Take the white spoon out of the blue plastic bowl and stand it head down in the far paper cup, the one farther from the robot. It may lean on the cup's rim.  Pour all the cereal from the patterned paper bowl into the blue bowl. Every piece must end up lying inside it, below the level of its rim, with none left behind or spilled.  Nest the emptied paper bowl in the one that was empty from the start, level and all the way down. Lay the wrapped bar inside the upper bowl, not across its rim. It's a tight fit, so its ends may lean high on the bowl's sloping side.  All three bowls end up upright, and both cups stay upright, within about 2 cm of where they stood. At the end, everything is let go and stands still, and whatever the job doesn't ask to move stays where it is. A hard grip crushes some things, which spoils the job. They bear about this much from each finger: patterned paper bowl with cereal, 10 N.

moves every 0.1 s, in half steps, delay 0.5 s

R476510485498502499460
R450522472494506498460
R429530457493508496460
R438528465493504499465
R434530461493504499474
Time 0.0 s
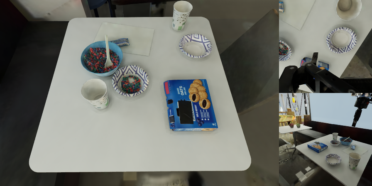C564 R544564402500598480595506532088e525460525

R433530455493504499484
R424532450490504500493
R439524460493502499500
R436526458493502499500
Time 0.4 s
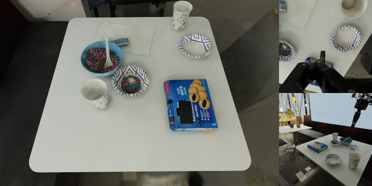C564 R537567398501598478596505528056e525459522

R434526454491504498500
R425528446490504497500
R440520453491504498500
R437522451493504499500
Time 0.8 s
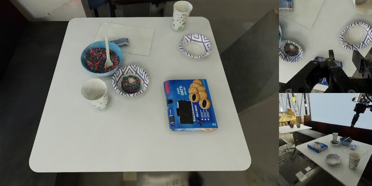C564 R529571394501597475597505524039e525458517

R435524447491504498500
R425526440490506497500
R439522452493504499500
R434524454493504499500
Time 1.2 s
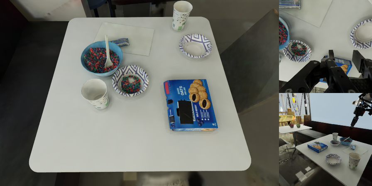C564 R519575390501596472598505521039e524458511

R432524454491504498500
R420526452490506497500
R435520459491504498500
R431522464492504501500
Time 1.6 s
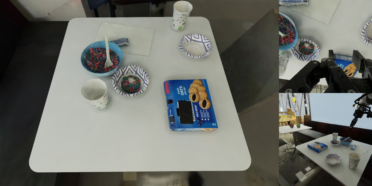C564 R509580384502595468598504517039e523458503

R426522467490504500500
R415524468487506500500
R431518474492504501500
R424518479490504502500
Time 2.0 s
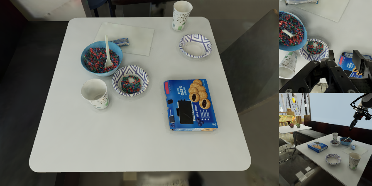C564 R499584380502594465599502513039e522459495

R420520484489504501500
R406522488487506500500
R421516489492504501500
R420524484493504502500
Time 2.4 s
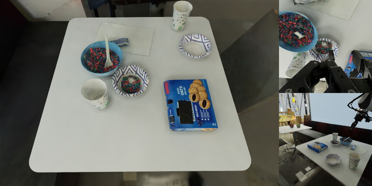C564 R490587378503592462600501510039e522461490

R424534479492504501500
R425542477490504500500
R441536477493502499500
R462540471
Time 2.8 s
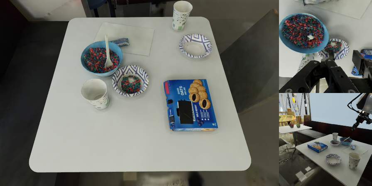C564 R480590378503590457600500506039e521462484

R482538465
R492536462
R494534464
R493530468
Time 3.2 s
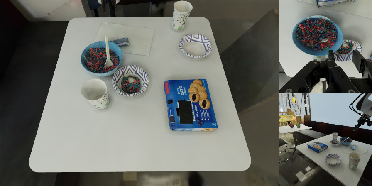C564 R469595378501589454600500502039e520465477

R490524471
R489518475
R489516475
R491514477
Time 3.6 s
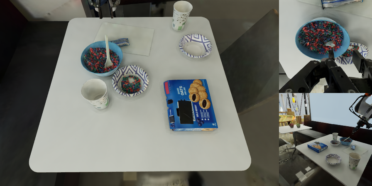C564 R467601376501589454600500501039e519468471

R491514477
R492508478
R492504481
R493498484
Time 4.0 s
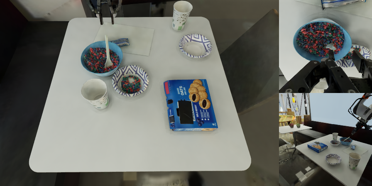C564 R466606374501589454600500501039e519471466

R494496485
R494494485
R496494486
R496496489
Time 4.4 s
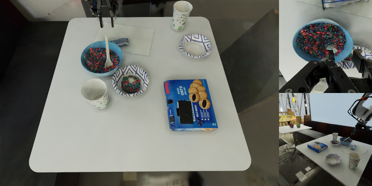C564 R466608373501589454600500501039e518472464

R496498492
R498500496
hold
hold
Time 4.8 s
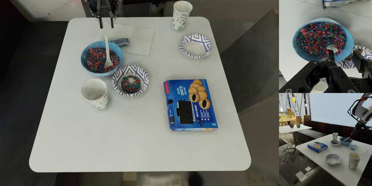C564 R466608372501588453600500502039e518473463

hold
hold
hold
hold
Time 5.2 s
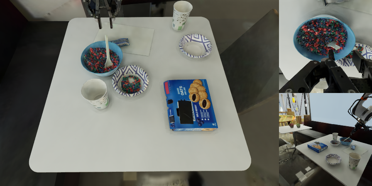C564 R465607371501588452600500502039e518473463

R499514494
R497530487
R497528487
R494536485
R492534481
R492532481
R493524484
R493520486
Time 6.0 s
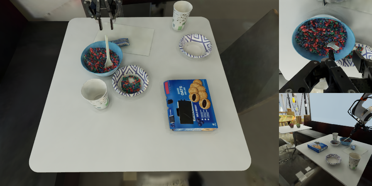C564 R466609370502588452600499502039e517474461

R493518489
R493516489
R495516488
R495518488
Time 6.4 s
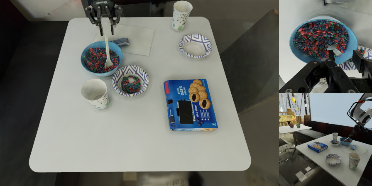C564 R466614369502588453600499502039e517477458

R496516489
R495512493
R495506496
R495502496500502500460
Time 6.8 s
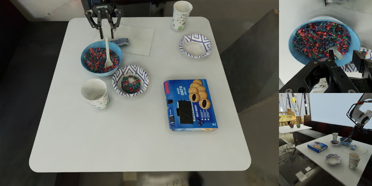C564 R465617367502588453600499502039e516479455

R497498497500502500460
R497498497500502500464
R497498500500502500474
R499500502500502500483
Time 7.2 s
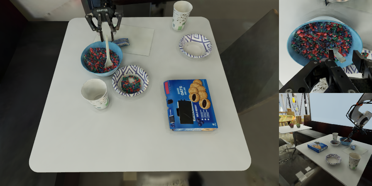C564 R465619366502588453600499502039e516481454

R499500502500502500490
R499500502500500500491
R500500500500500500492
R500500500500500500492
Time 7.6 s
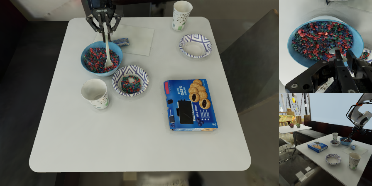C564 R465619366502588453600499502013e516481453

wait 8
R500482513
R499464523
R499446530
R499428538
R502398523503500500492
R505374504
R510372469507502498493
R515382445508502496493
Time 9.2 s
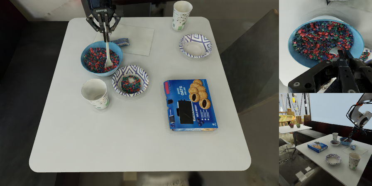C564 R464617366501588452600499502008e516480455

R515414432511502496493
R507440423513502497493
R499462426513502497493
R490478421514502499493
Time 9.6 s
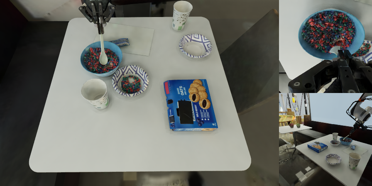C564 R461605365500588453600501502007e516476460

R485488418516502500493
R483494416514502501493
R487500435512502502493
R487504443512502502493
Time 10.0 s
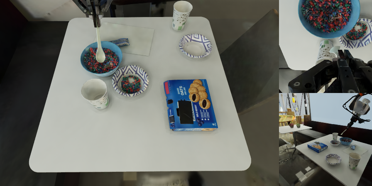C564 R463590354501589455600500502007e519473463

R488506451512502502493
R489502457512502502493
R489502463510502503493
R490502468509500502493
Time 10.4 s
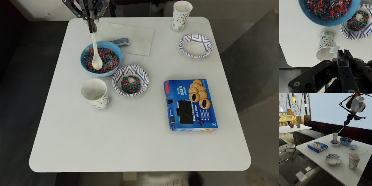C564 R462586341502591459600499501007e519478456

R490502474509500502493
R491502480509500502493
R490500481509502502493
R491500482509502502493
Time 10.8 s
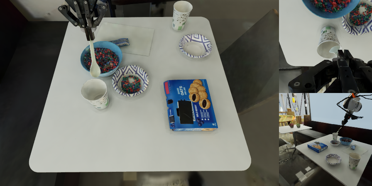C564 R461586335502592461600499500007e519482452

R491500485509502502493
R492500491509502502493
R493502496506500502493
R494502501506500502493
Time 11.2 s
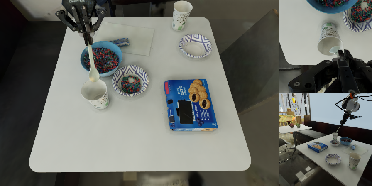C564 R460586330501593462600499501007e519486449

R495502503506500502493
R496500505506500502493
R496500505506500502493
R497500503
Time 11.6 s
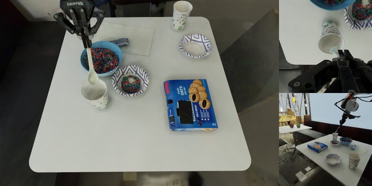C564 R460586328501593463600499500007e518487447

hold
hold
hold
hold
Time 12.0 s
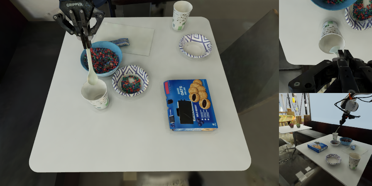C564 R460586328501593464600499501007e518488447

hold
hold
hold
hold
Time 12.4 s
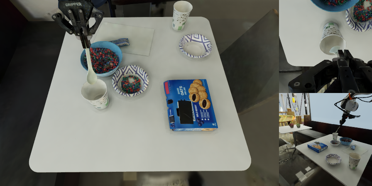C564 R459586328500594466600500500007e518488446

hold
hold
hold
R500528490508500499493
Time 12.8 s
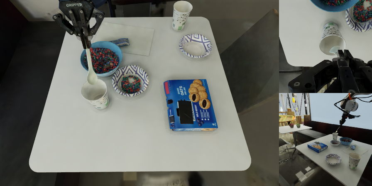C564 R459587328500594466600500500007e518489445

R497554479514500499493
R496560473516500500493
R489576463517500501493
R486582457519500502493
R485574459517500501493
R485568459514500501493
R486558460513500500493
R488546464508500499493
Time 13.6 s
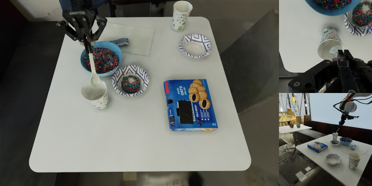C564 R460592327501596472600499500007e518493443

R490534468507500498493
R492528472
R492522475504500498493
R495518478
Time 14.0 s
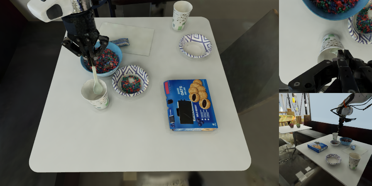C564 R460604324500598483600500500007e515506436

R497518479503500497493
R497518479503500497493
R495518481
R494516482501502498493
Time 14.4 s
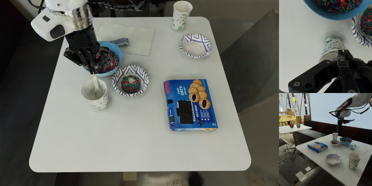C564 R459609321500599487600500500007e513514433

R494510485
R496504486
R496500489
R496498492
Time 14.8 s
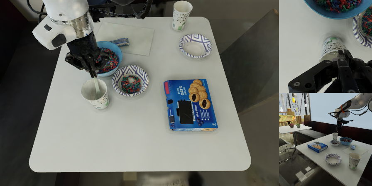C564 R459612320500599490600500500007e511520432

R498498493497500497521
R497498495497500497521
R498500496498500499519
R500500497498500499510
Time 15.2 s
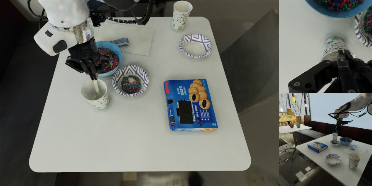C564 R459614319499600491600501500007e510524431

hold
hold
hold
hold
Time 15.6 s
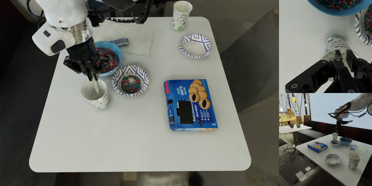C564 R458613318500599490600500499021e509525431

hold
hold
hold
hold
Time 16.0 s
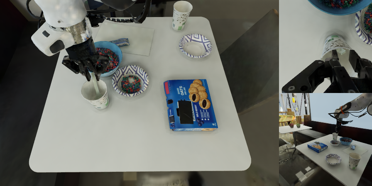C564 R458613318500599489600500499027e509524431

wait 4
R513462513499496504500
R525424523500492510500
R551428539498484519500
R574444555495476525500
R579472568497476523500
R586496584498476524500
R584506593500474526500
R571504590499476523500
R574506590498474524500
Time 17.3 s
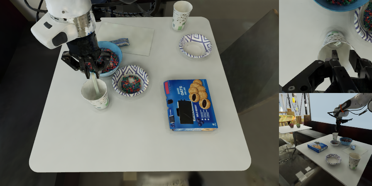C564 R461607317494599487600507503027e514518432

R574504590497474526500
R566504583497476523500
R570510581497478523494
R570516579495478525494
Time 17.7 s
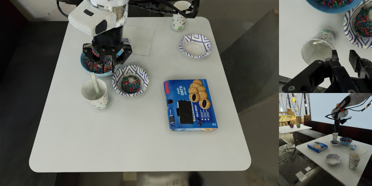C564 R473606321481597483596522515027e528504436

R562516572494480523500
R565524572494480523500
R565528569492478525500
R557530563492480525500
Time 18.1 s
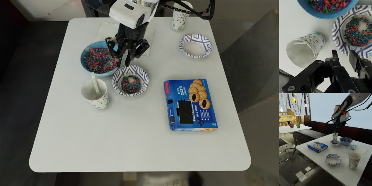C564 R484608328470593478589536527026e541497441

R553540559493480528500
R548548552493480531500
R543550546491480529500
R521534531492486522500
